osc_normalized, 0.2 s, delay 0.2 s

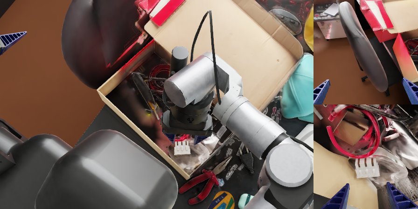R 269 -48 130, -24 -12 -96, 53 -85 -3, 54. L 246 421 342, 76 -30 -57, -35 -94 3, 103. Camera 106 -77 1291, 17 12 -98, 58 -81 0

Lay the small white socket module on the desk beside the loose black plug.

[0.000, 0.002, -0.001, 0.000, 0.000, 0.000, -0.04, 0.000, 0.000, 0.000, 0.000, 0.000, 0.000, -1.00]
